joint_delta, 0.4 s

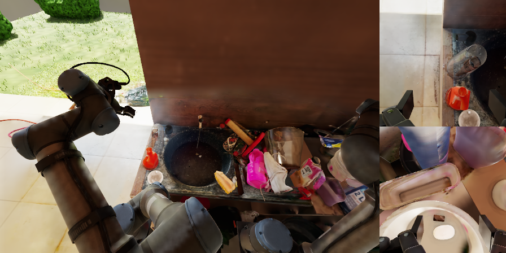R joints -135 -127 -57 -104 85 -197, 363 -877 199, -28 15 -95, 47 88 1, 68. L joints -44 -54 -110 -85 69 40, 378 365 421, 48 -2 -88, 1 -100 3, 87. Camera -121 25 931, 67 4 -74, 8 -100 2

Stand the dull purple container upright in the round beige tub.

R550666242632453304501 L500500500500500500501
